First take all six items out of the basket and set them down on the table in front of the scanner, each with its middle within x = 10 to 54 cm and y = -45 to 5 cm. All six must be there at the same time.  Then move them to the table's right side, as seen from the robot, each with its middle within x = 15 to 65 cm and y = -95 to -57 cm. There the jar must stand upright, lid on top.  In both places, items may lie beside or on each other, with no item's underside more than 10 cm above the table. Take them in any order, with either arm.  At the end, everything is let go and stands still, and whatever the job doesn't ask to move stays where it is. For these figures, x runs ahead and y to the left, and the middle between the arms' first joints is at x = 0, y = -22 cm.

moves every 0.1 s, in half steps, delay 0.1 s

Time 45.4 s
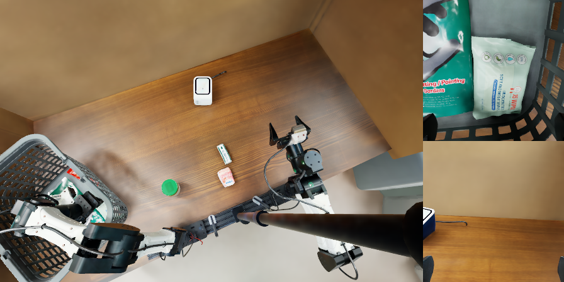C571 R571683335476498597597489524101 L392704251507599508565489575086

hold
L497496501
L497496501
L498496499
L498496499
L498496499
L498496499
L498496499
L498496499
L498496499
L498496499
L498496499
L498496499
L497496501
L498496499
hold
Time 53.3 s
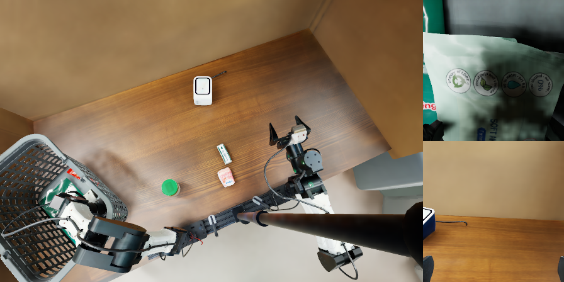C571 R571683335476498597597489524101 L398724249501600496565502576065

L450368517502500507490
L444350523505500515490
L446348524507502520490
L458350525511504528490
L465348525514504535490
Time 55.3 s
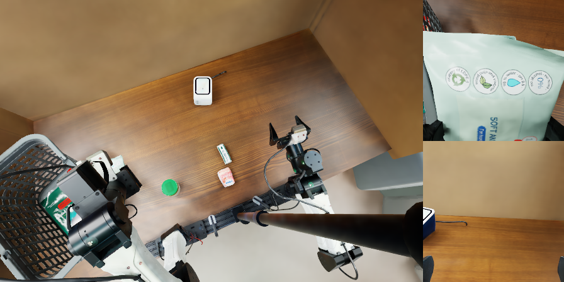C571 R571683335476498597597489524101 L440648274472584546585500552064

L602600531480496479490
L588616528472492483490
L579626524468492488490
L573634522465492491490
L572638519462496492490
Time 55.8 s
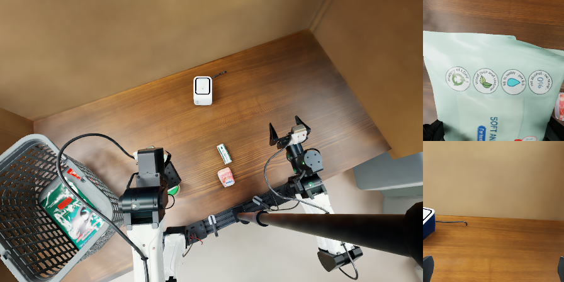C571 R571683335476498597597489524101 L464669280486593535589496545064

L573642517461498491490
L573642516461500491490
L577644513459502490490
L579646507459502490490
L566648500463502490490
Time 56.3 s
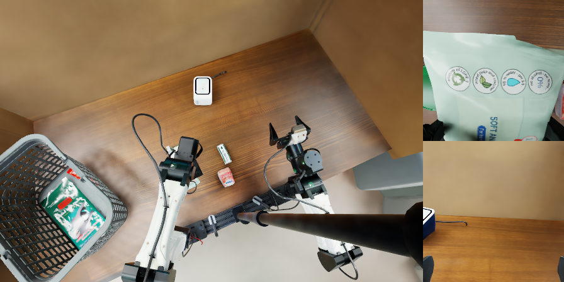C571 R571683335476498597597489524101 L479697286492599513591501541064

L552652494469502492490
L529638486476500495490
L517624479481500499490
L507592477485498501490
L504570478487500501490
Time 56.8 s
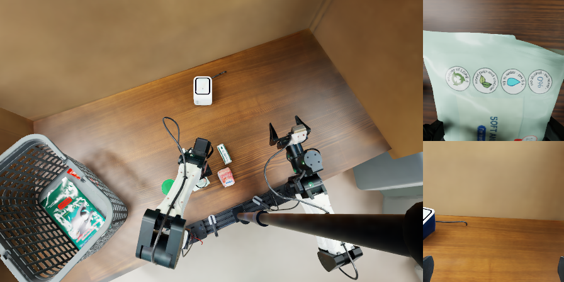C571 R571683335476498597597489524101 L487724288496600503592502539064

L502544479487500499490
L501528481489500500490
L503520482489500500490
L502520484491500501490
L502520484491500501490
L502520484491500501490
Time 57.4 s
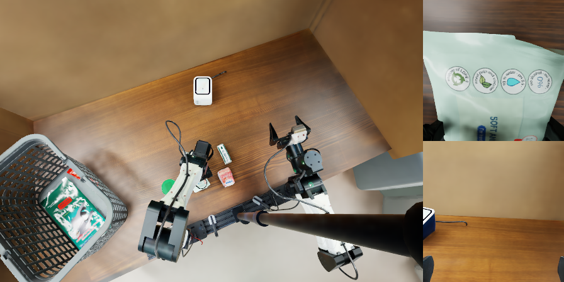C571 R571683335476498597597489524101 L487729287496600502592503540064

L501516487491500501490
L503508493
L501504496
hold
hold
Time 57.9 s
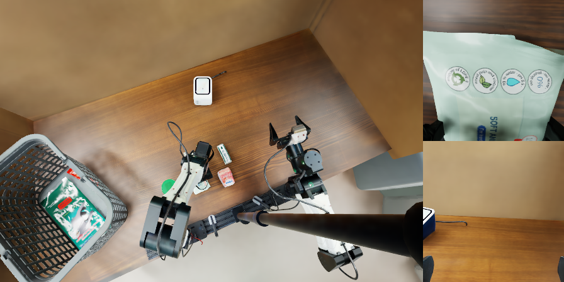C571 R571683335476498597597489524101 L487731285496600498592505539064

hold
L500498500500500500520
L500496500500500500520
L500494500500500500516
L501494503
L501464503
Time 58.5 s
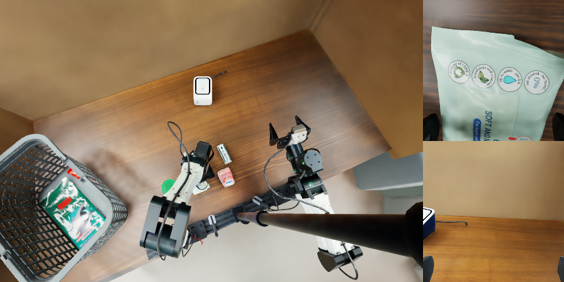C571 R571683335476498597597489524101 L487731285496600497592505539083

L500436504
L504386519510500497500
L504348534519500496500
L480338529526498499500
L456344519531494503500
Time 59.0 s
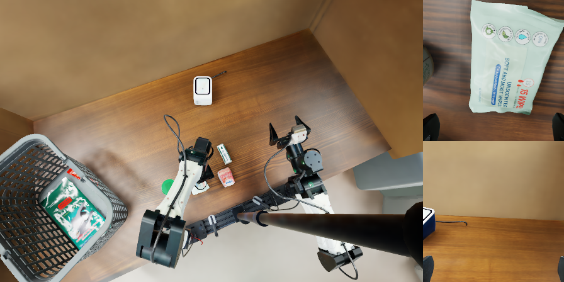C571 R571683335476498597597489524101 L486715282494599491592509539083

L423358505533494509505
L397366501537492516505
L382372495537494521505
L377372491536496523500
L377372487536498524500
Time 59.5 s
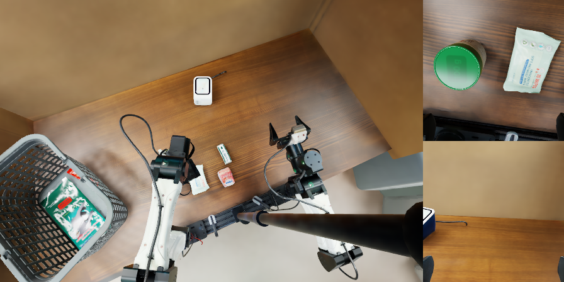C571 R571683335476498597597489524101 L470689279490599507587505549089

L377372480533500526500
L376374476530500527506
L376376471528500528506
L374386466523502528505
L374394464518504526500
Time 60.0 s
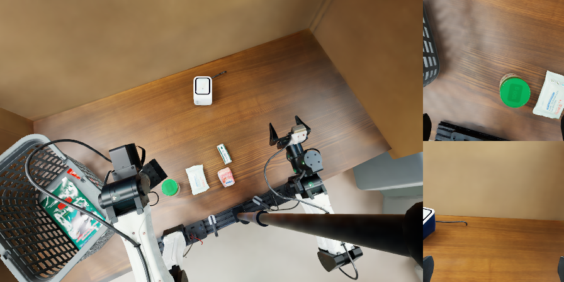C571 R571683335476498597597489524101 L444665275475594525579505560096

L371408463512504524500
L367424466507504522500
L364442464501504520500
L361448466498502521500
L357466464495498519500
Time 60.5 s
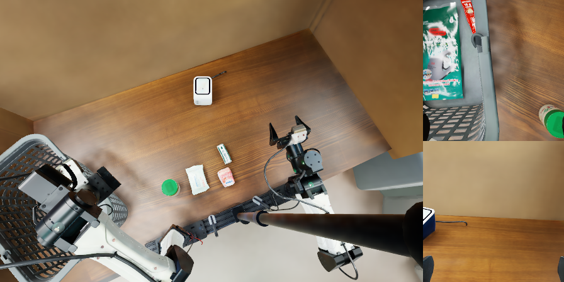C571 R571683335476498597597489524101 L414651265461588526571511569098

L355478459491496518500
L366516452483492511500
L376544448477490504500
L412582445471488493500
L437608441465486486500
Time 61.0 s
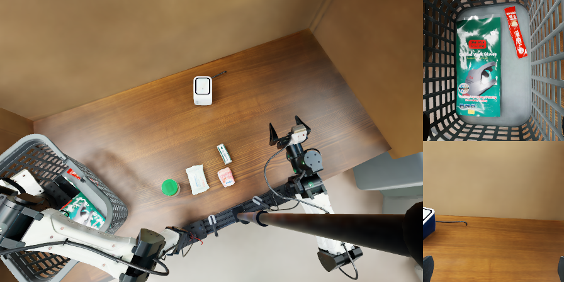C571 R571683335476498597597489524101 L386657258458589515565518574098

L469632443464488477500
L486644443461488472500
L494648444462488470500
L496644445461488472500
L496624449466486476500
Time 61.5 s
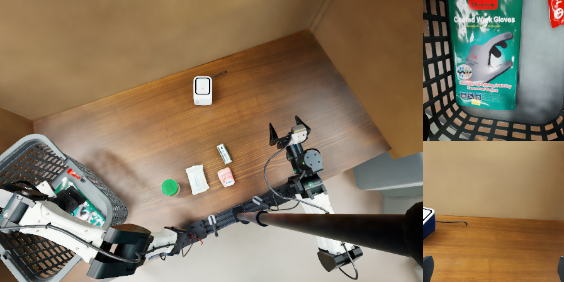C571 R571683335476498597597489524101 L381686250476597492564522573098

L495606451469486480500
L494574459477488487500
L494552466481490493500
L493524474488494498500
L493510480491496501500
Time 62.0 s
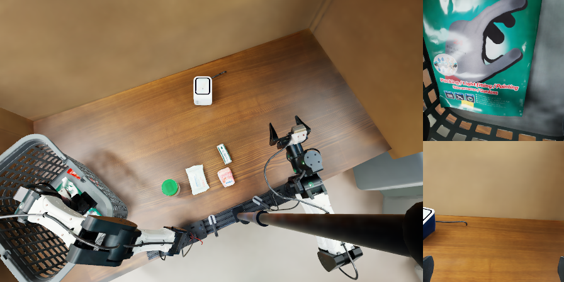C571 R571683335476498597597489524101 L382705245491597476564524573098

L494502483495496502500
L493502484495496502500
L493502484495496502500
L493502484
L494502487
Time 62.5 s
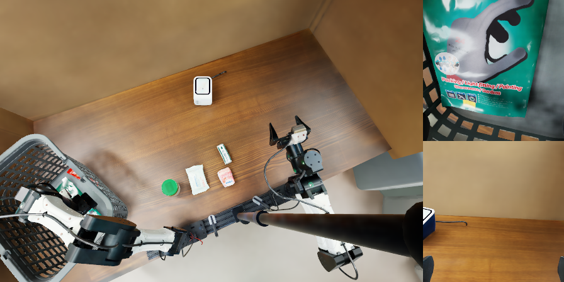C571 R571683335476498597597489524101 L382706244491596474563526573098

L497502492
L500502496
hold
hold
hold
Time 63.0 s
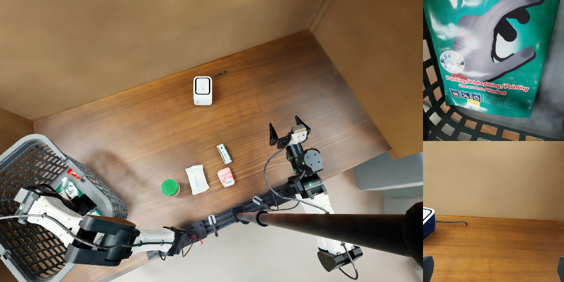C571 R571683335476498597597489524101 L381706243490596473562527573098

hold
L503526499493500506500
L505550498486500514500
L512568496482500512500
L511566498482502512500
L504548500487502510500
L505536498490500503500
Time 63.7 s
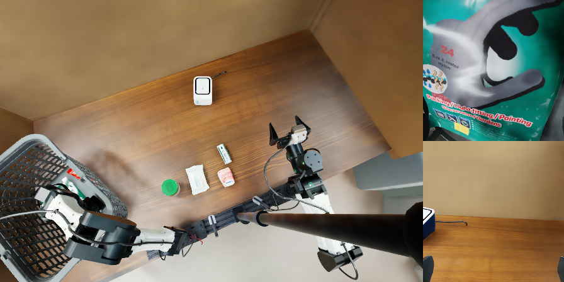C571 R571683335476498597597489524101 L381720241483593466559537572098

L502518501
L500508504
L502502507
L502504507
L502504505
L502504505
L502504505
L502504505
L494498498
L487492489
L485494488
L483494489
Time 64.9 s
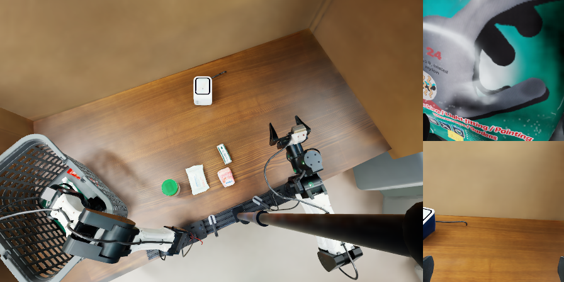C571 R571683335476498597597489524101 L382723240483591463559539571098

L485494494
L486494499
L487494501
L487494501
L487494501
L487494501
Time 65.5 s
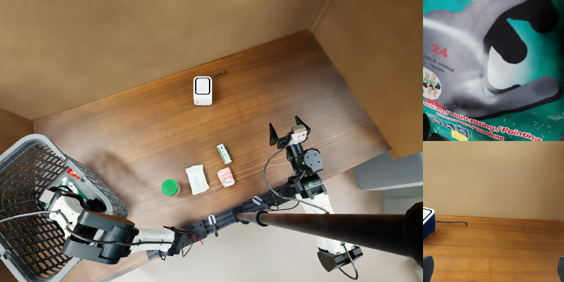C571 R571683335476498597597489524101 L381723239484591463559539571098

L489494502
L491494501
L493494502
L494494500
L496496500
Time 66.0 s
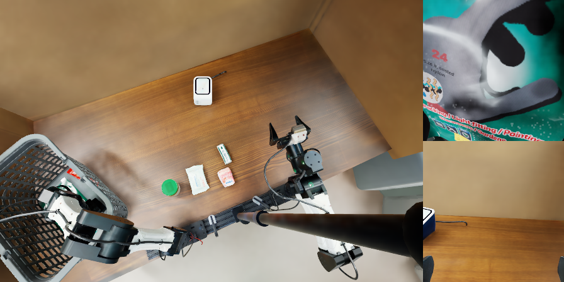C571 R571683335476498597597489524101 L380723239484591463560539570098

L496496500
L496496500
L496496500
L497496501
L498496499
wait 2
L500488500495500507500
L502480501492500510500
L502468501486500514500
L502458501483500517500
L504446501482500519500
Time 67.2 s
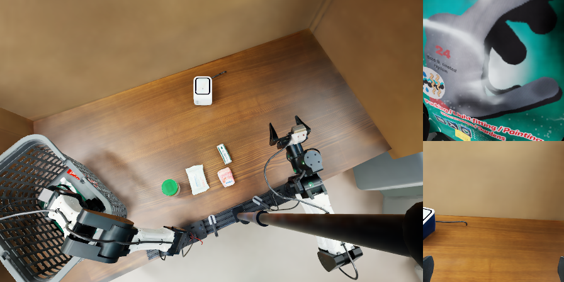C571 R571683335476498597597489524101 L379722239481590460559543569098

L504438500482500519500
L503432497485500518500
L500428496487500516500
L494426493489500517500
L491424490489500517500
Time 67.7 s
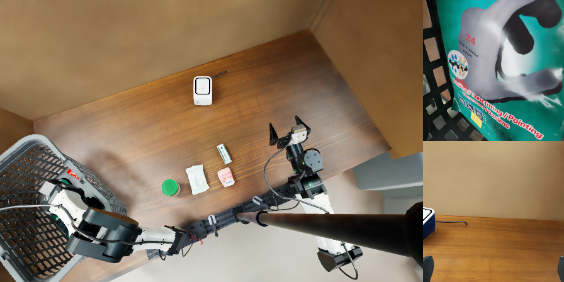C571 R571683335476498597597489524101 L379714238475584452556553564098

L490428487490500515500
L490430487490502513500
L491438486495502509500
L491444484498502506500
L490454481500504504495
